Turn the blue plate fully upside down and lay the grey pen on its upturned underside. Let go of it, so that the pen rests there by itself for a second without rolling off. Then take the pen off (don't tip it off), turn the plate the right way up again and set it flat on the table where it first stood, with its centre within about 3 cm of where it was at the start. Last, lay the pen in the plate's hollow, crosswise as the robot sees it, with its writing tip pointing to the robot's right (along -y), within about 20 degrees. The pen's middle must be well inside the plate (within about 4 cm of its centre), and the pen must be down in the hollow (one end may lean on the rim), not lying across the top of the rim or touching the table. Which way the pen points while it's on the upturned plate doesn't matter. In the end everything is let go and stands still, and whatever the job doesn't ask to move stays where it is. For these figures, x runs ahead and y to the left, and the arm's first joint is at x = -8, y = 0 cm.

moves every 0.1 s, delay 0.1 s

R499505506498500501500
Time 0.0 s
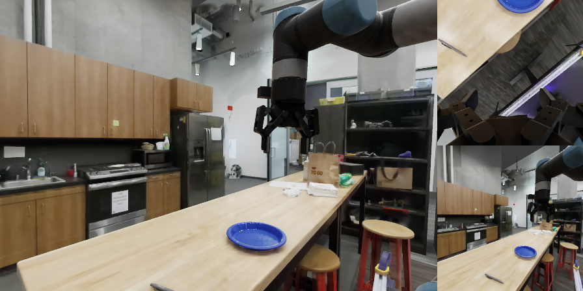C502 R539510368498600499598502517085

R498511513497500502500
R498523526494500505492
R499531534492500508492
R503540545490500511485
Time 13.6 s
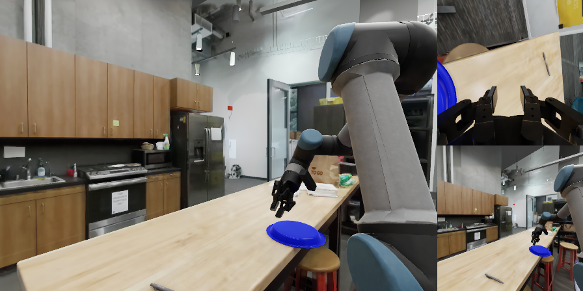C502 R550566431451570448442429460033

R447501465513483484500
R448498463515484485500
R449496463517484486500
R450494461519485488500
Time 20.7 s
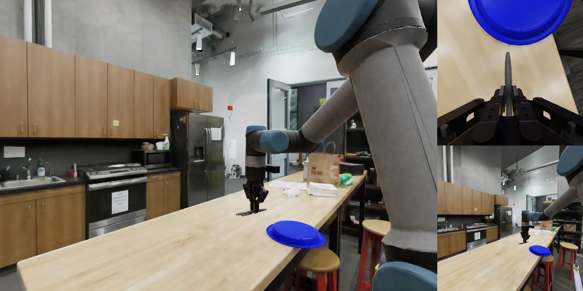C502 R538568444500600500548500412009

R564499531500481500491
R564499528500481500491
R561502524500482500491
R558505520500483500491
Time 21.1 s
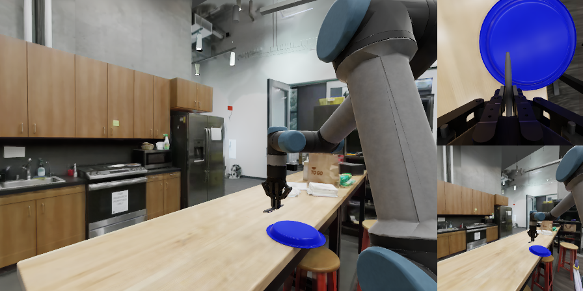C502 R561568455500600499568499427009

R546514515500487500491
R536522511500491500491
R518533506500496500491
R509538502
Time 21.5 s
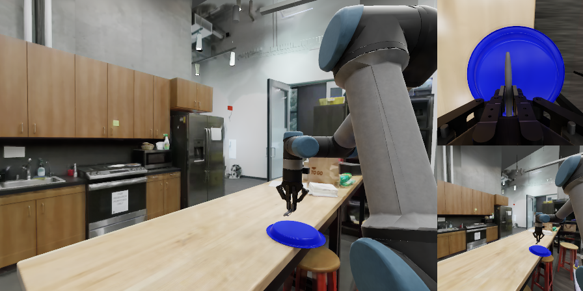C502 R577574461500600499578499438009

R501535499
R501527499
R500517499
R500513500
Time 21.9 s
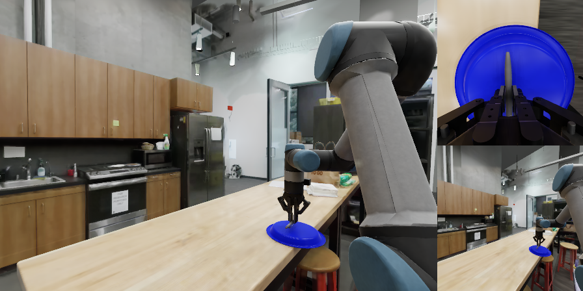C502 R578585461500600499579499439009

R500506500
R500503500
hold
hold
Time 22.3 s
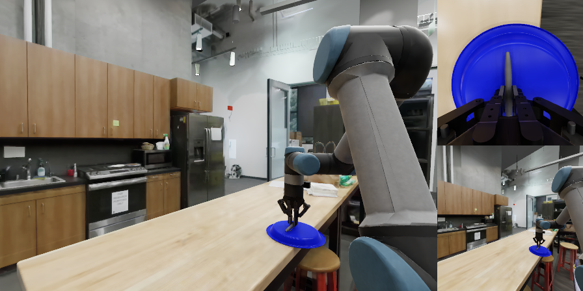C502 R578587461500600499579499439009

R500500499500499500523
R500500499500499500523
R500500500501500500523
R500499500501500500511
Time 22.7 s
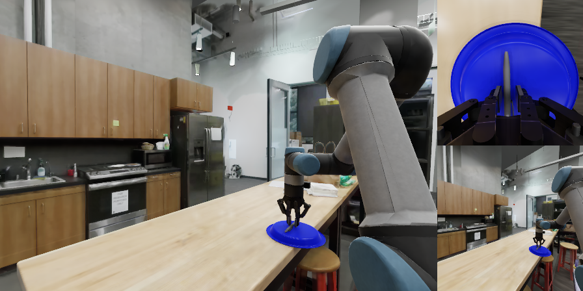C502 R578588461500600499579499439026

R500491500
R499483499
R495475495
R491472490
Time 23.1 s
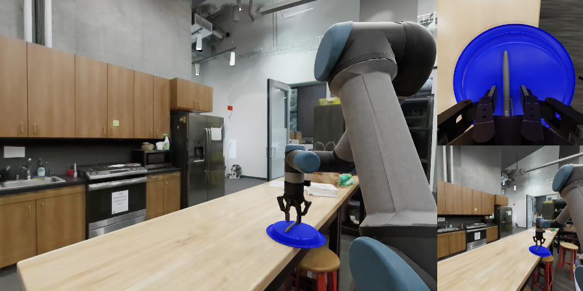C502 R578584460500600500579499439032

R491476490
R494483492
R497492496
R498496498
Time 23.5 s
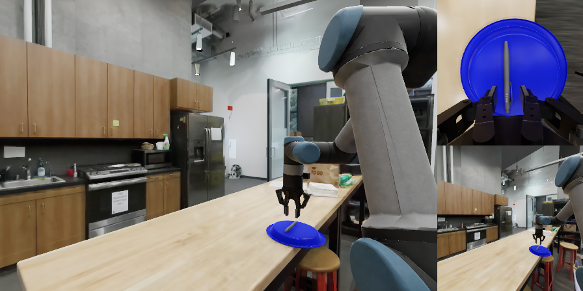C502 R576577457500600500579500439032

hold
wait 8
R502507503
R504513507
R506522511
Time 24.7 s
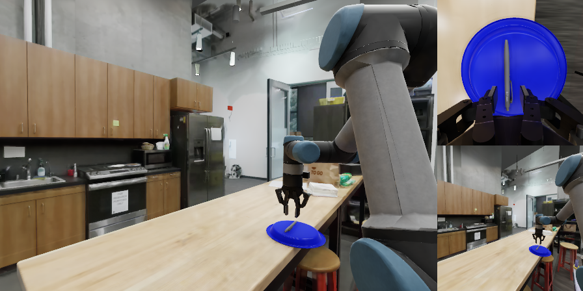C502 R576577457500600500579500439032

R507525514500501500500
R506524510
R503519505
R502512502
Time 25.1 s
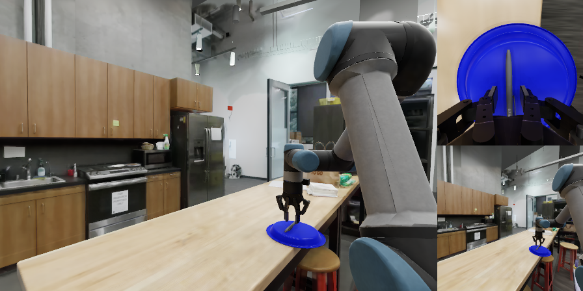C502 R577585461500600500579500439032

R501509501
R501505501
R501503501
R501502501
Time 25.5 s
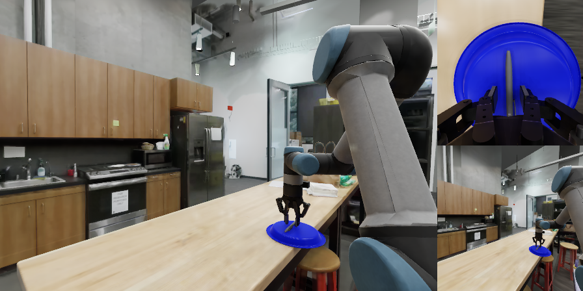C502 R577587461500600500579500439032

R501503501
R501502501500500500468
R501501500500500500468
R501500500500500500470
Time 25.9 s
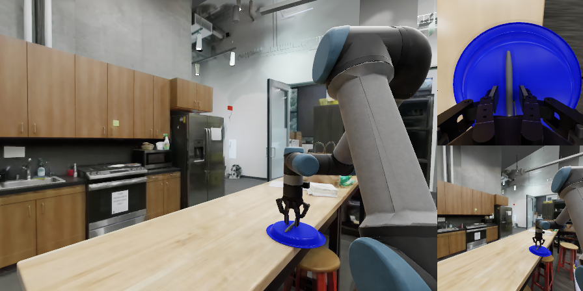C502 R577588461500600500579500439022

R501500500500500500486
R500500500500500500491
R500500500500500500491
R500500500500500500491
hold
R500492501
R500483501
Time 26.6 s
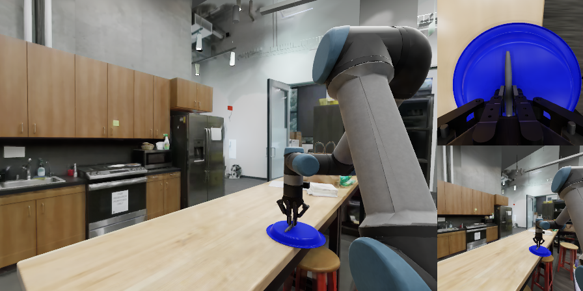C502 R578588461500600500579500439009

R497470509
R494462516
R486467534
R479477546
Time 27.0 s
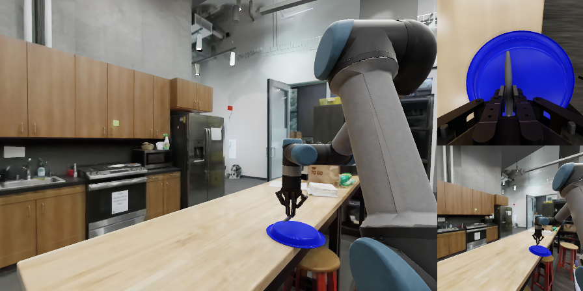C502 R576578465500600500579500439009

R470490559
R465496563
R461503561
R459507556
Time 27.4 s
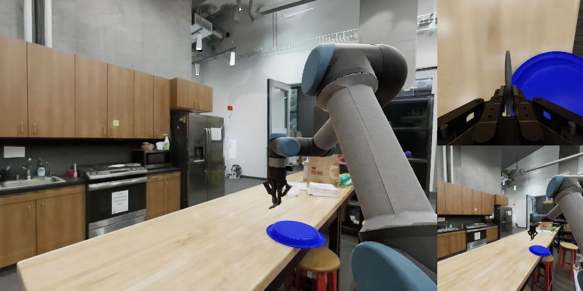C502 R566573486500600500579500438009

R465517542
R472525532
R485536515
R492540506
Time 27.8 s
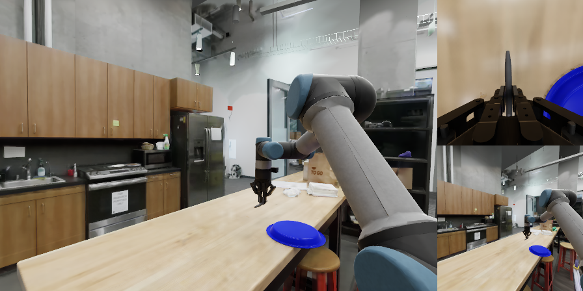C502 R554580502500600500579500438009

R497536499
R498529499
R498519499
R499515498
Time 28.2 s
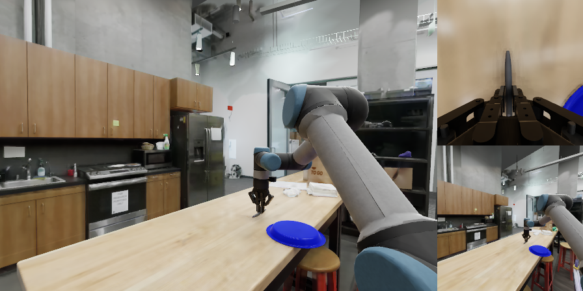C502 R553591503500600500579500438009

R499508498
R499505498
R499502499
R499502499
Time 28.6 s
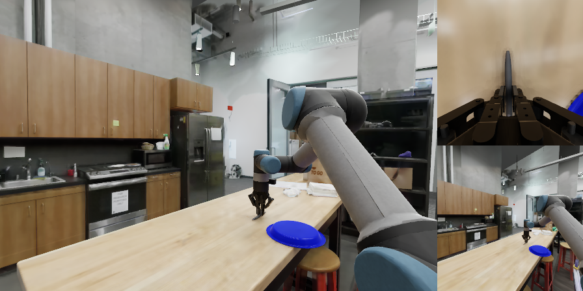C502 R553593503500600500579500439009

R499502499
hold
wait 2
R500500500500499500523
R500500500500499500523
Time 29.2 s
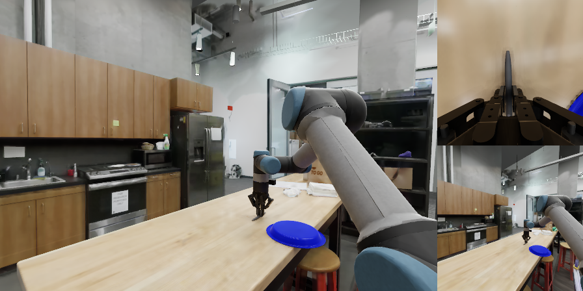C502 R553594502500600500579500439009

R500500500500500500523
R500500500500500500511
R500491501
R500483501
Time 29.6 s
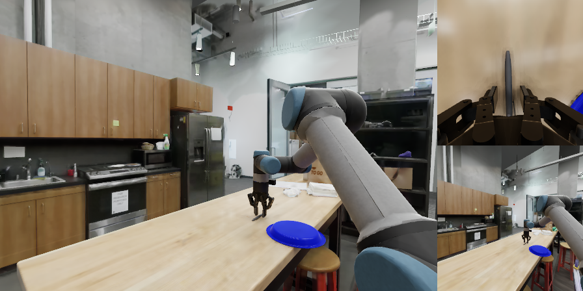C502 R553594502500600500579500439032

R501464501499501501500
R502451501
R511445495497507503500
R520449489494511504500
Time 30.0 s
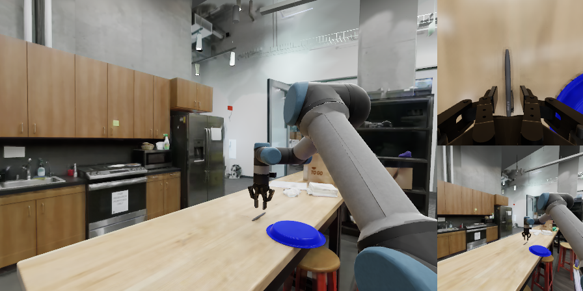C502 R553582502499600498579499438032

R533465480489520507500
R539479475486524508500
R543495470483529509500
R542501469482529509500
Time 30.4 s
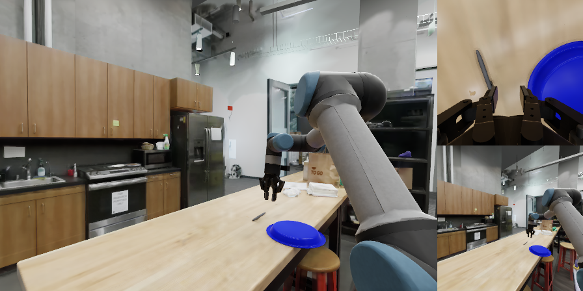C502 R565572494489598484561494421032

R540504468481531509500
R538502467480531509500
R536499467479533509500
R535496467479533510500
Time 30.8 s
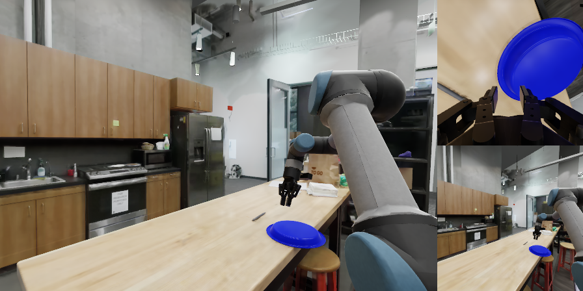C502 R579575482468589468529477407032

R533492469478534509500
R531490470477534510500
R529487473475534509500
R529485474475534510500
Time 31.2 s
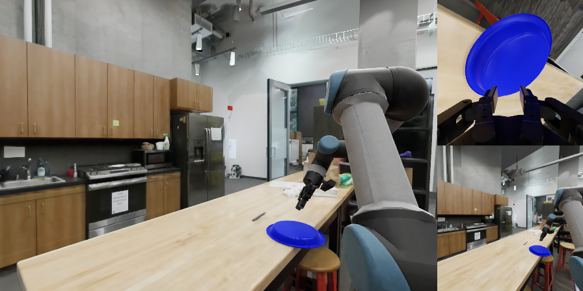C502 R590573470443573463493451413032

R529482478474534510500
R529481480473534511500
R529482483472533513500
R529484484471531515500
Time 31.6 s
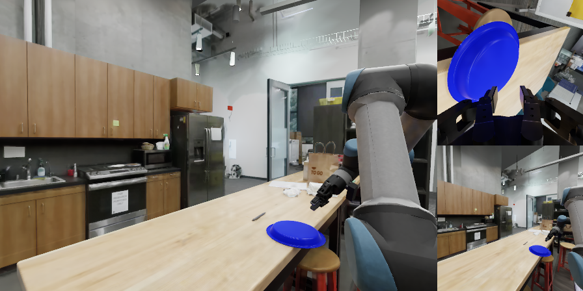C502 R600568462420552471471422444032

R529496487470526520500
R528507489469521525500
R523524494475512531500
R519532497481507533500
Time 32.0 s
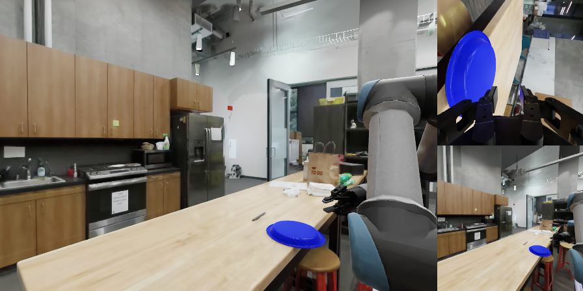C502 R610568457403518484484402487032

R512541500490504534500
R508544500494503532500
R504544501498504529500
R503541500498505526500
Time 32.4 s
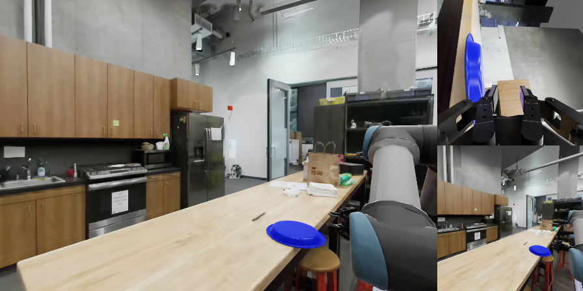C502 R614583457404475490525403501032

R501533500498506521500
R501528501498506517500
R501519501499504512500
R501513501499503508500
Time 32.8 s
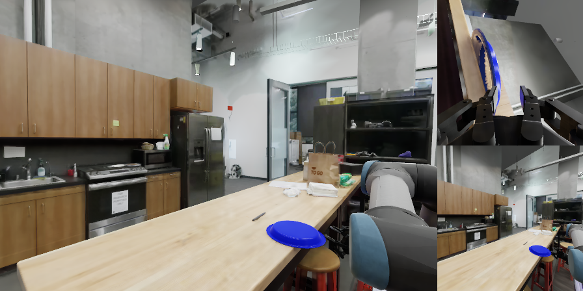C502 R614595457413450497550413501032

R501505500500501504500
hold
hold
hold
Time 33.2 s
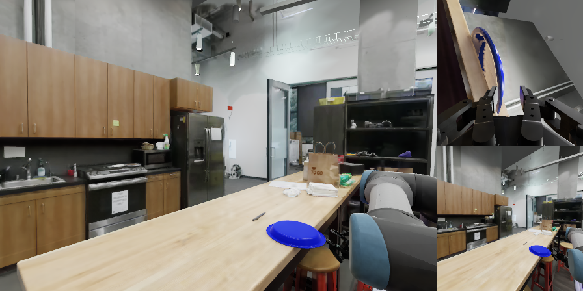C502 R614597457416446499554416501032

hold
R494499501
R486498501
R478496501
R475493500
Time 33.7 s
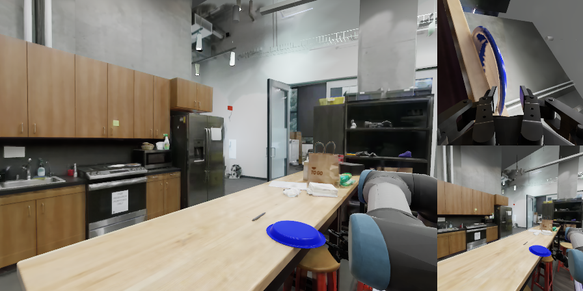C502 R611597457416446499554416501032

R478493500
R482493500
R488494501
R490494501
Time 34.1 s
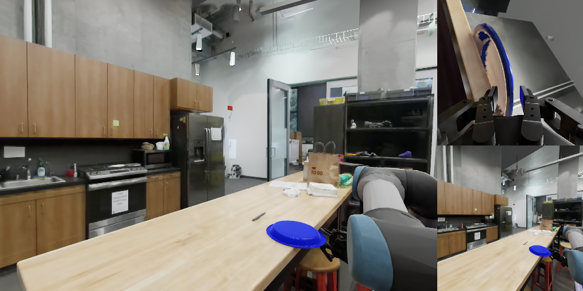C502 R604596457416446499554416501032

R495495501
R498496501
R500497501
R500498501
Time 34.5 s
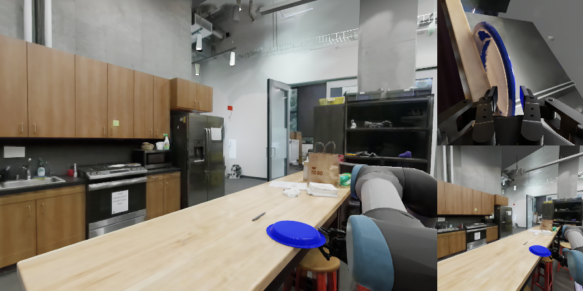C502 R602595457416446499554416501032

R500497501500500499468
R501497501500500499468
R501498500500500499470
R501500500500501500486
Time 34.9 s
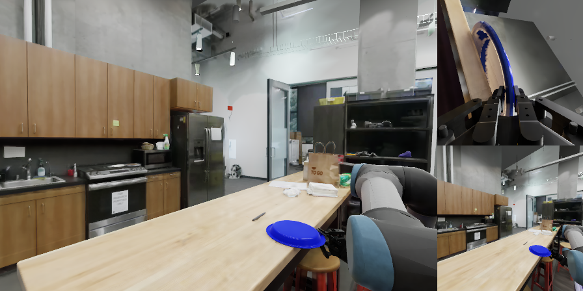C502 R602594457416446499554416501012

R500500500500501500490
R500501500500500500490
R500501500500500500490
hold
